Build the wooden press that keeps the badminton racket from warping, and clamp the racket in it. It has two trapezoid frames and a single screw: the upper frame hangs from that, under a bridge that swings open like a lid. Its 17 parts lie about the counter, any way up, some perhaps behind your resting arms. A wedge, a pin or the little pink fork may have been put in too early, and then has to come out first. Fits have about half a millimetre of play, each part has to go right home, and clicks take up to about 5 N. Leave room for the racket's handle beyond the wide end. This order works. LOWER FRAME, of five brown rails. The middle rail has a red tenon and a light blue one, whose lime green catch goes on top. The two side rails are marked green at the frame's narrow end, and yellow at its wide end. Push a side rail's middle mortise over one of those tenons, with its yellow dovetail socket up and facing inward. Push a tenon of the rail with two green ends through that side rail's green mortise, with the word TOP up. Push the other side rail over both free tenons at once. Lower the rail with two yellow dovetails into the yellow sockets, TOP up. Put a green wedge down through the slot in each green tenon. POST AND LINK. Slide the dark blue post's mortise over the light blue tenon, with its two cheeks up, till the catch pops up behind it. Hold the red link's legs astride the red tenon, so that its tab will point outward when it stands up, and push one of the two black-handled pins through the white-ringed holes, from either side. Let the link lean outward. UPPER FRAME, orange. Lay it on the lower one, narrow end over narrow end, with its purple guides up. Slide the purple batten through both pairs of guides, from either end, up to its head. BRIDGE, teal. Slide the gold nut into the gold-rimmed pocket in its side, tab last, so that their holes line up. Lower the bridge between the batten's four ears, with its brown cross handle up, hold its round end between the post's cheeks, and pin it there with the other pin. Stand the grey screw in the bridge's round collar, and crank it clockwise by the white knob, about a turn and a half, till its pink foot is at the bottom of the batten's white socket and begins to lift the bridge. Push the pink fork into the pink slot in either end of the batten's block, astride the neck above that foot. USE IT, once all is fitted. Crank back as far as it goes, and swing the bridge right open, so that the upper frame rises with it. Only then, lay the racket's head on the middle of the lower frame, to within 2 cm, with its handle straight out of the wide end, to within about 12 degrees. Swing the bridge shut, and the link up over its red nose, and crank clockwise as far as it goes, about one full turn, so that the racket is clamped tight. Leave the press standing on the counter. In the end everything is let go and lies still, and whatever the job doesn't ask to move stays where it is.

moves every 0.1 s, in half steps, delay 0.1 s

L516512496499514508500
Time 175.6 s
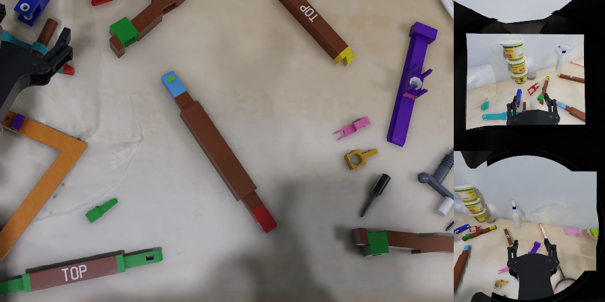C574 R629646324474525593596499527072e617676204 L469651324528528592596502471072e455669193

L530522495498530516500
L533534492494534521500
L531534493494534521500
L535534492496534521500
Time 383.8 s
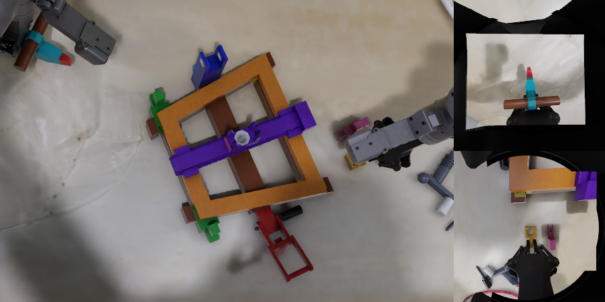C574 R601710302484598493462500592009e655601255 L455698337484598507467501406022e447600261

R495438507508494501492 L554480478512516481490
R489452507514490502492 L554480478514516482490
R485462508521484504492 L564476475516518480490
R485472506517486506492 L554480478512514483490
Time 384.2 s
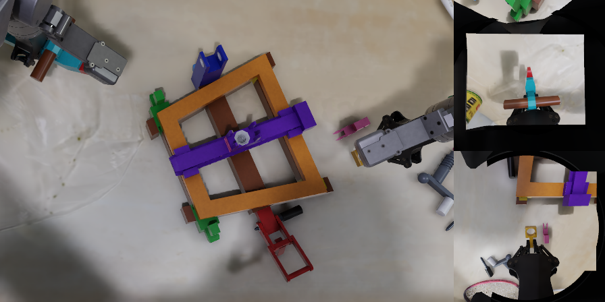C574 R599700302483599499456493589009e658597251 L465695334498598518458515411022e439598253

R484476504517486506492e520502476 L554480478512514481490
R483476506523482506492 L562478475516518478490
R480480502519486506492 L552482478512514483490
R480480502519484506492 L554480476512514483490
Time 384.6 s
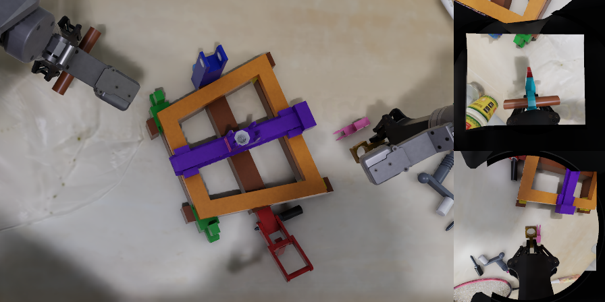C574 R596696303479597510447480582009e662596246 L475691329513596526452529418022e432598245

R481476506523480506492 L564476475516518478490
R484480502517484504492 L554480476512516483490
R484480504519486504492 L552480478512514483490
R481478506523482506492 L564474475518518478490e480522462
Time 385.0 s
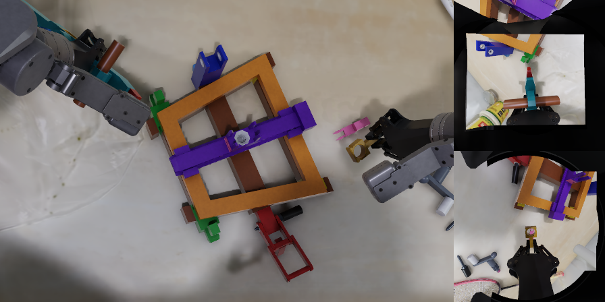C574 R592692304474594521438467571009e665596242 L486686325528590533448543426022e428599238

R484482502519484506492 L554480476514514482490e482522468
R484482502519484506492 L554484474510514483490
R480478504523482506492 L563478473514518478490
R482480502517486504492 L552482474512514483490
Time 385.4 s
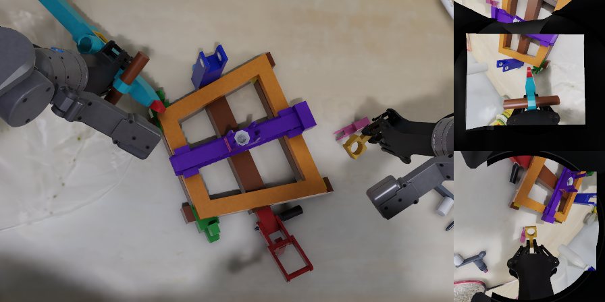C574 R589688305467589531432455557009e667596238 L497682321543582538447557438022e425602232

R482480502517484504492 L550484475512514483490
R480476504523480506492e515514474 L562478473516518478490
R486482501519486506492e514514476 L552484474510514483490
R484482500519486506492 L551484472510514483490
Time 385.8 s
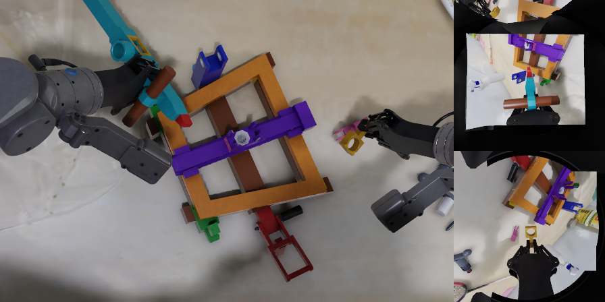C574 R585683306460583539427446542009e669597234 L507677317558571541449570450022e423604228

R478478502523480506492 L561478471516518478490
R482482500517484504492 L551484470510514483490
R484484502517486504492 L551486470510514483490
R480478504523482506492 L563478471516518478490
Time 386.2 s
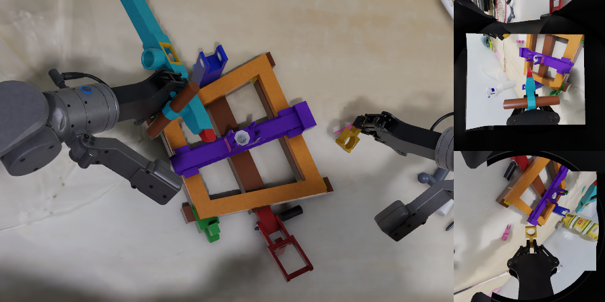C574 R582680307453576544425439525009e671599231 L517673313570559541454580462022e423605227

R484484500517484506492 L551486472510516483490
R486484500517484506492 L551486470508516483490e503518508
R482480504523482506492 L561478469514518478490e503520512
R486484501517486504492 L554484474510514483490
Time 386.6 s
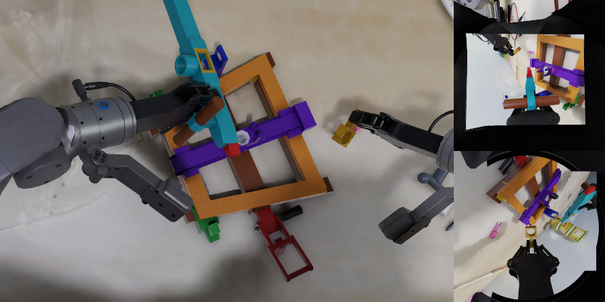C574 R578675308444567549426433506009e672599228 L528669308581545537462589476022e423607228

R484484498517484504492 L553484472510514483490
R480478502523482506492 L561474471516518478490
R486486501517486504492 L552482474510514483490
R486486503517486504492 L550484477510514483490
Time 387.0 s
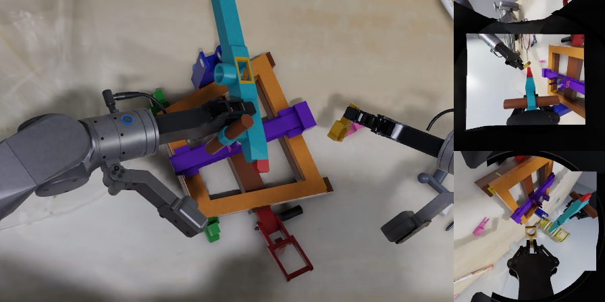C574 R574671308436558550428432487009e673600227 L539665303590531531472595488022e425610233

R482480504521482506492 L560476474516516478490
R486484501517486504492e502512496 L550484477510514483490
R486482503519484506492e502514498 L523496487503506494490
R478474504527478507492 L506498497
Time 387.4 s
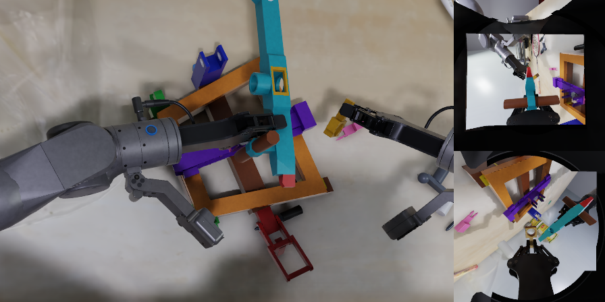C574 R571667309428549549433432470009e673601227 L548661299595518525482598498022e428612238

R479474506529476507492 L504496498
R474474505529476507492 L504496498
R477474507529476507492 L502498498
R474474505527476507492 L502498498
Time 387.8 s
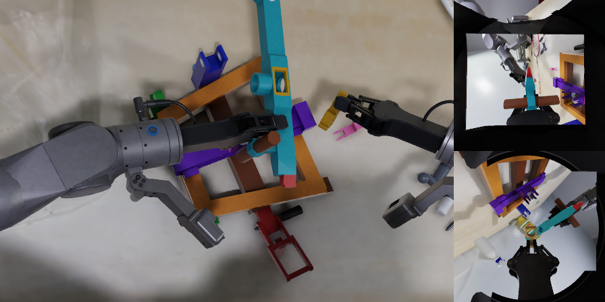C574 R566662310418535545444438445009e672603229 L548661299595518525482598499022e428612238

R477472507529476507492 L502498498
R474472505529476507492
R476474505529476507492
R474472505529474507492
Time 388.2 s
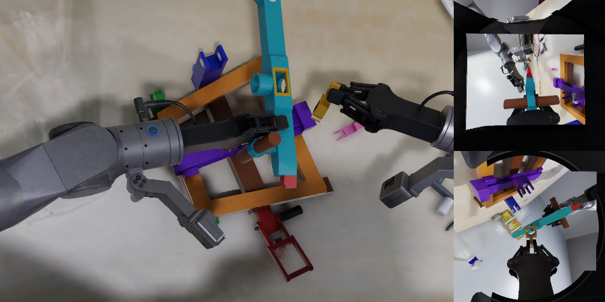C574 R561656310409522535459449425009e669603235 L548661299595518525482598499022e428612238

R477472507529476507492
R475472507531476507492
R474474505529476507492
R474474505529474507492e478518535
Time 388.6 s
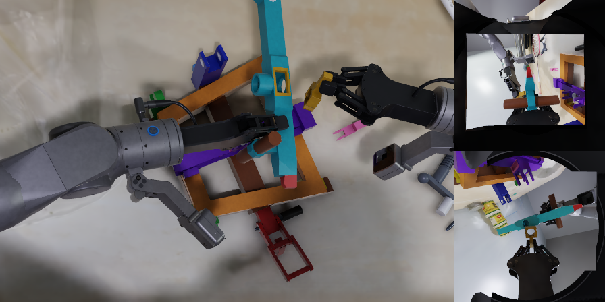C574 R556650311403511522476465409009e666604242 L548661299595518525482598499022e428612238

R476474505531474505492e476518535
R477474507529478507492
R485482506517486504492
R486488503514488502492
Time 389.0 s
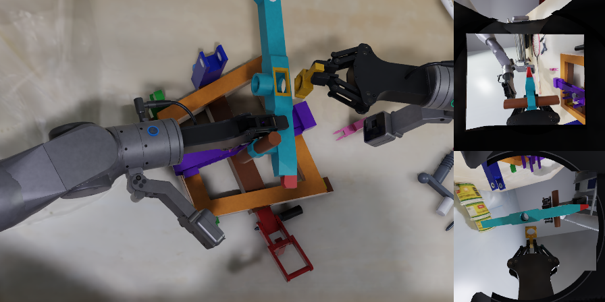C574 R551644311400503507493483402009e661607249 L548661299595518525482598499022e428612238

R486486501517486504492
R486484501517486504492
R490490503512490503492
R494500503508494501492
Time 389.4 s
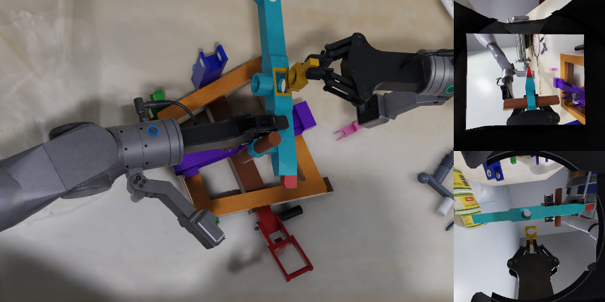C574 R548642312400501498502494400009e657608253 L548661299595518525482598499022e428612238

R494508501506496501492
R496512498504496502492
R494512499504494502492
R494512499506494501492
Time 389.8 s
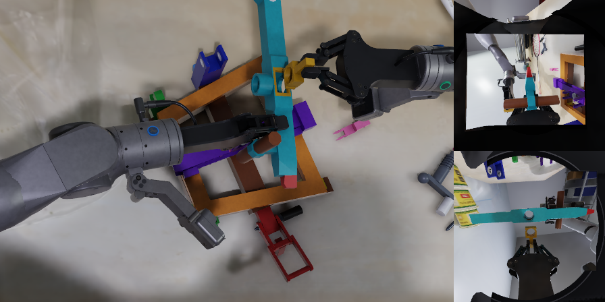C574 R547643312400500495505498400009e655609255 L548661299595518525482598499022e428612238

R496508500
hold
hold
hold
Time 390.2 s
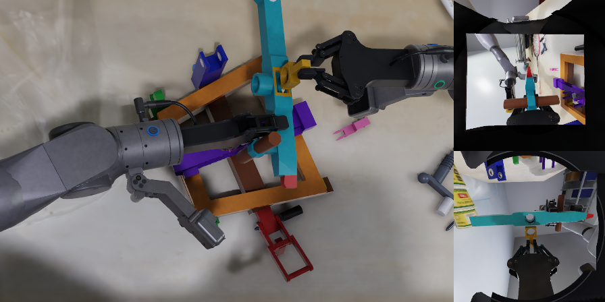C574 R547644312400499493507500400009e653610256 L548661299595518525482598499022e428612238

hold
R500504500
R498508500
R498512500
R498514500
R498516500
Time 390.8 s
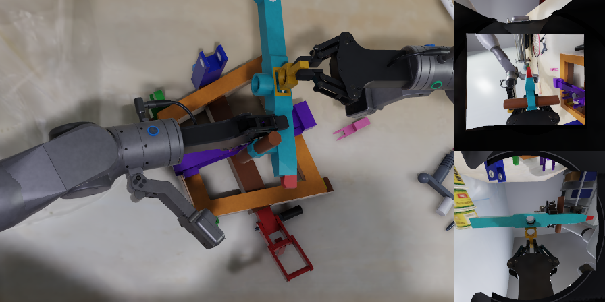C574 R546646312400499493507500400009e653611257 L548661299595518525482598499022e428612238

R498518498
R498520498
R496524498
R496522498
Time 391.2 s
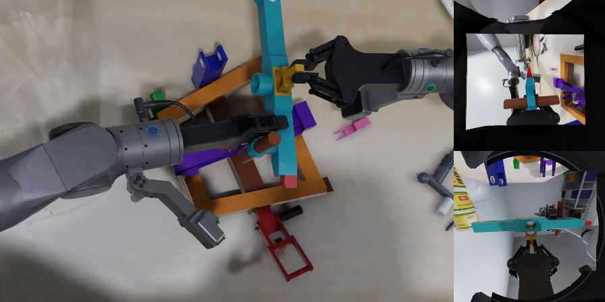C574 R546649312400499493507500400009e652612257 L548661299595518525482598499022e428612238

R498520498
R498516500
R498516500
R498516498
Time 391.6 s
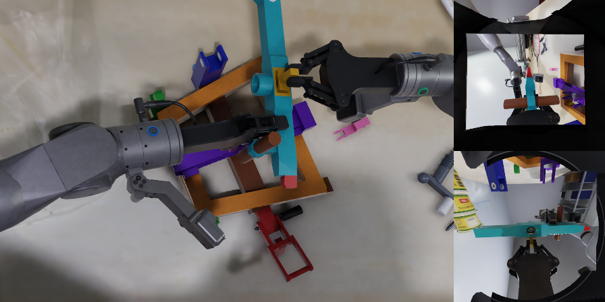C574 R545652312400499493507501400009e651614258 L548661299595518525482598499022e428612238

R498520498
R498516498
R500510500
R500508500
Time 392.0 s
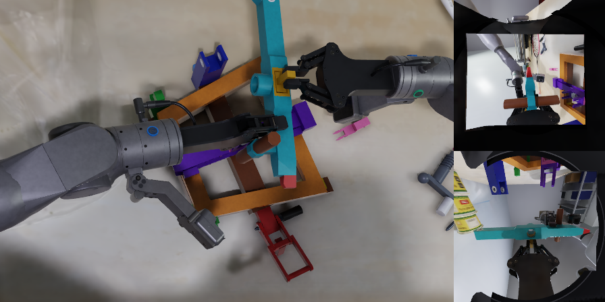C574 R545654312400499493507501400009e650615259 L548661299595518525482598498022e428612238

R500508500
R500508498
R500508498
R500508498
R500508498
R500508498
R500508498
R500508498
R500508498
R502508498
R500508498
R502504500500500500515
R502502500500500500515
R502500500500500500513
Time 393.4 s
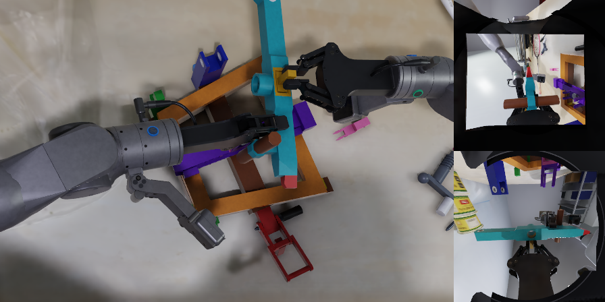C574 R545654312400499493507501400015e650615259 L548660298595517524483598499022e428612238

L496508504
R528500499 L496508504
R557502502 L494508505
R565504507496506498500 L470494501
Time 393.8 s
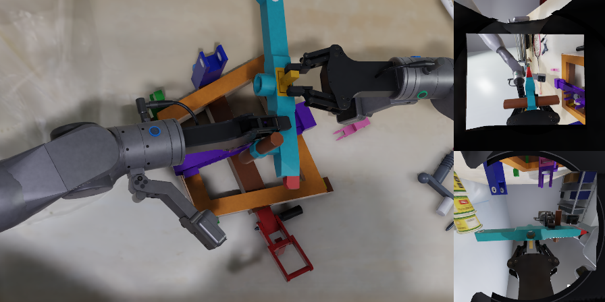C574 R548654312400499492508501400023e651615258 L549660298595517524483598499022e427612238

R555506504492510497500 L443480498
R550506499490510497500 L431470497
R532502501494506499500 L455480495
R526506497492508497500 L455480497
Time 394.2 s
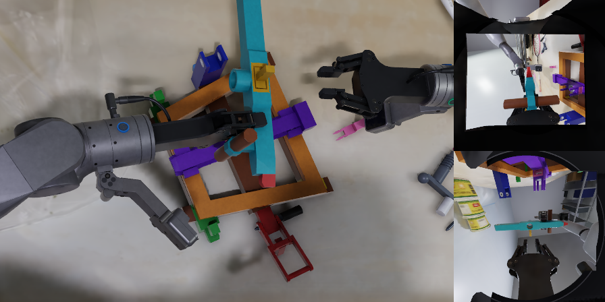C574 R559655312400500497503496400023e657614252 L539657298595518525482598499022e424610230

R525508493485514494500 L445472492
R531512491483518492500 L431466497
R519504492490510497500 L456478499
R519506492490510497500 L456480501
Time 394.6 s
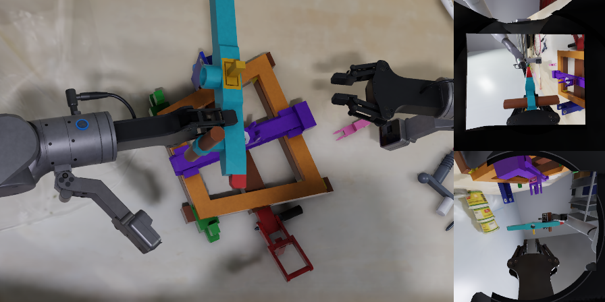C574 R564657311400504506494486401023e662611247 L528651297595518524482598498022e421608220

R525510493485514494500 L443476496
R531512491483516494500 L430470501
R519504494490510497500e519500470 L452480501
R519506494489512495500 L454478501
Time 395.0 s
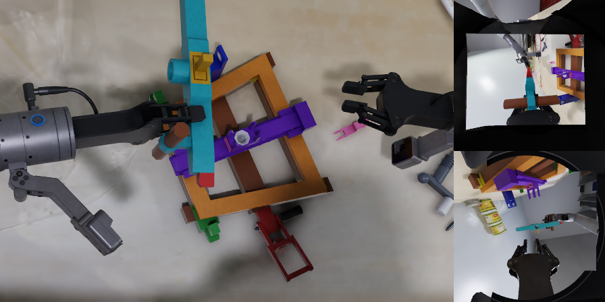C574 R569660309401509514485477404023e666610240 L518647296595518524482598498022e420608212

R523510493485516494500 L443474496
R529512489483516494500 L430468500
R519504494490510497500 L452480501
R527508493485514496500 L480492504
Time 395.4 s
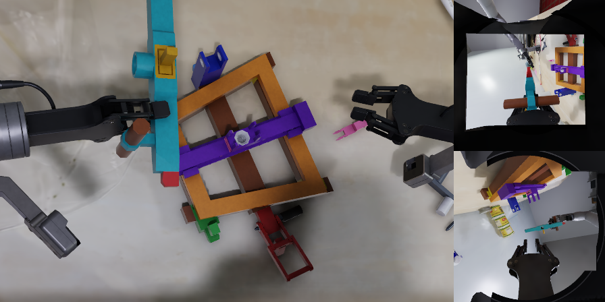C574 R573662308404515522475469408023e670609233 L507642295595518524482598499022e419608206

R537516490477522492500
R547520485475526491500
R544516483475526491500
R545516485475526489500
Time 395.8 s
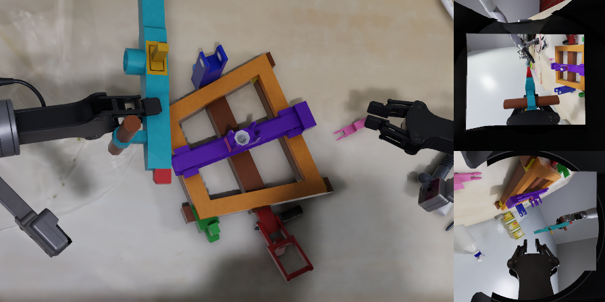C574 R581666306409525533459457420023e674607224 L506641295595518525482598499022e419608205

R545516485475526489500
R545516485475526491500
R544516483475526491500
R544516483475526491505
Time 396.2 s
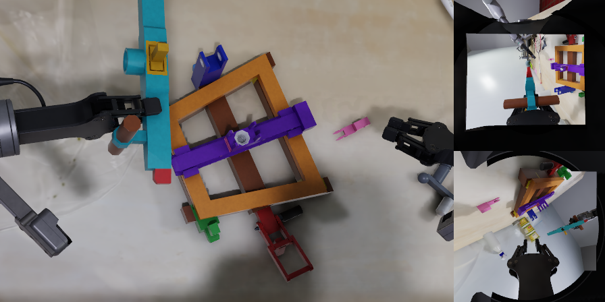C574 R590671302419540543442447438023e676605212 L506641295595518525482598499022e419608205

R545514485475526491505
R545516485475526491500
R545514487475524491500
R545516485475524491500
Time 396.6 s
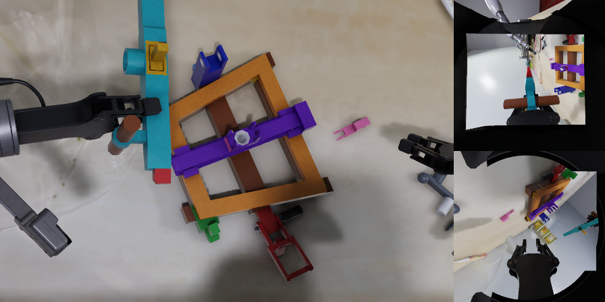C574 R599676299431555547428442462027e677605202 L506641295595518525482598499022e419608205

R545516487477526490500
R543516485475526489500
R543516485475524489500
R543514487477524490500
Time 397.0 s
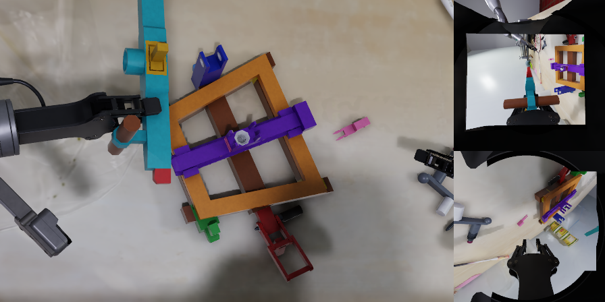C574 R609680295445569547419443488027e676605197 L506641295595518525482598499022e419608205

R547516485475526491500
R545518485475524489500
R545518485475524489500
R543518487475524489500
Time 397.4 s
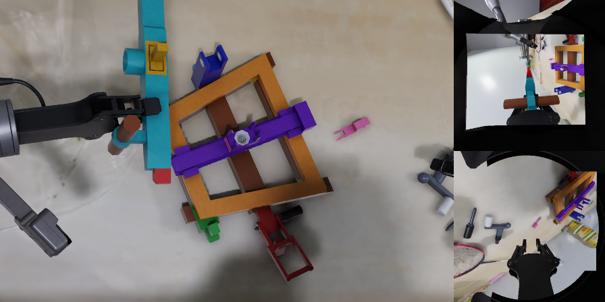C574 R618685292459581541415450513027e676605196 L506641295595518525482598499022e419608205

R545518487477524488500
R545516487477526490500
R547518487475526491500
R547520487475524489505
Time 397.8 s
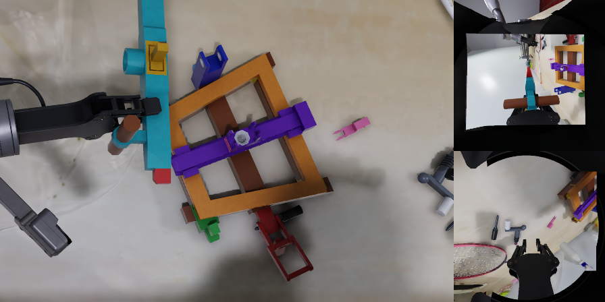C574 R627689288472591531416461538027e676605198 L506641295595518525482598499022e419608205

R545520487475524489505
R545520485473526489500
R547520485473526489500
R543518487477522490500
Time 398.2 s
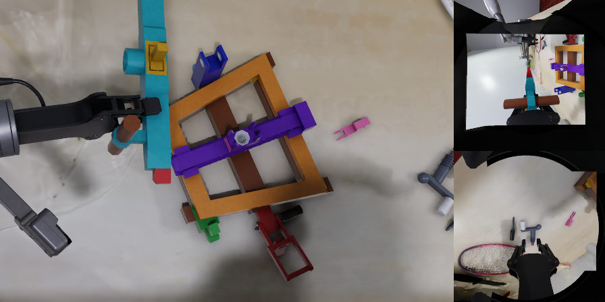C574 R637693284484597516422477559032e677604204 L506641295595518525482598499022e419608205

R535516490481520492500
R527514491483516494500
R515508494489508495500
R513506495494508497500
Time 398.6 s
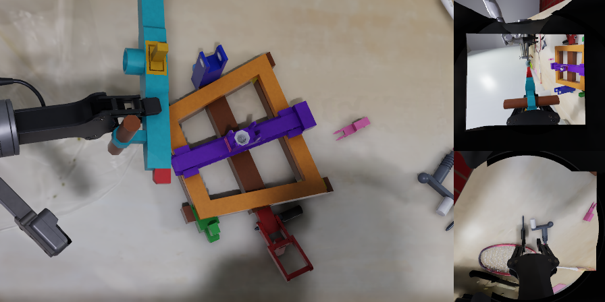C574 R643696282490599505429489570032e676604209 L506641295595518525482598499022e419608205

R513506493492508497500
R515508492492508497500
R512506497492508497500
R512506495492508497500
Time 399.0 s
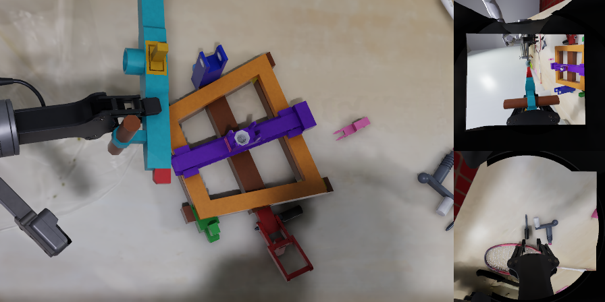C574 R646697281493600501433495574032e676604211 L506641295595518525482598499022e419608205

R512506495494506497500
R513506493494506497500
R508504495496504498500
hold
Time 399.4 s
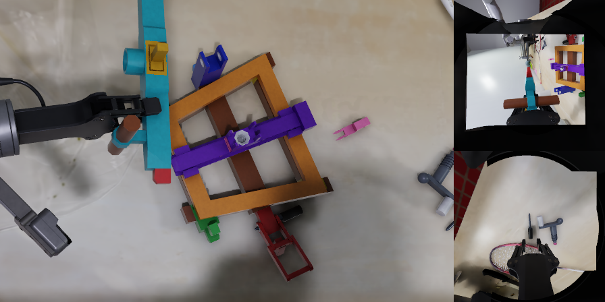C574 R648698280495600496436499577032e676604213 L506641295595518525482598499022e419608205

hold
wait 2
R500520500
R500536500
R500540498498498500500
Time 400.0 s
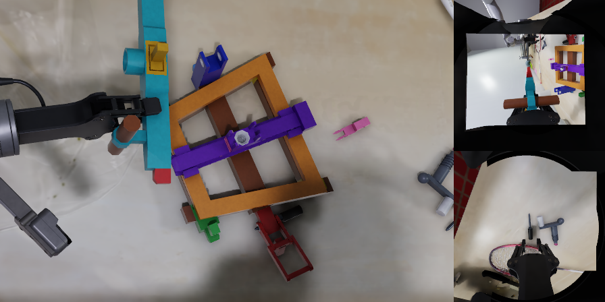C574 R648701281495600496436499577032e676605214 L506641295595518525482598499022e419608205

R500524498
R500518498
R500518500
R500520500
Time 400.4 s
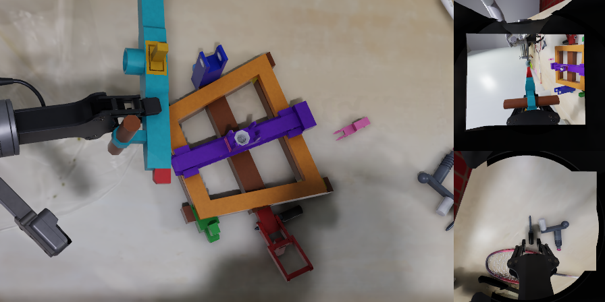C574 R648706280495600496436500577032e676605216 L506641295595518525482598499022e419608205

R500516500
R500514500
R502514500500498500500
R502514502
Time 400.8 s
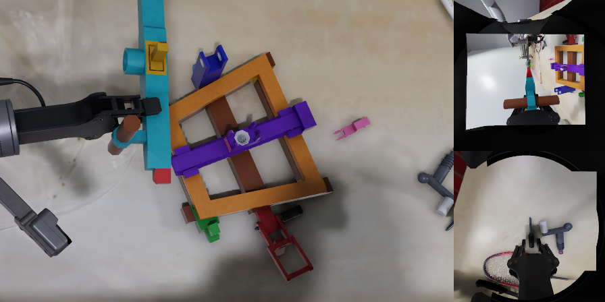C574 R648709280495600495436500576032e675606217 L506641295595518525482598499022e419608205

R500512500
R498508500500498500474
R500504500500500500474
R500500502500500500484
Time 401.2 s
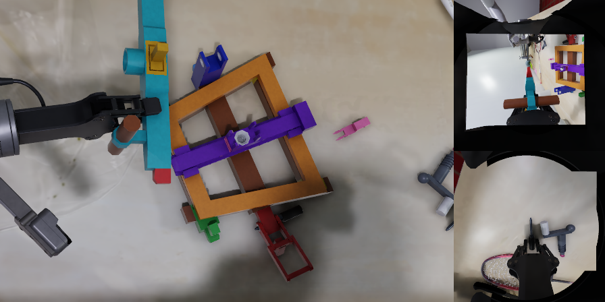C574 R648711280495600495435500576018e675606218 L506641295595518525482598499022e419608205

R500500502500500500492
R500500500500500500492
R500500500502500500492
hold
hold
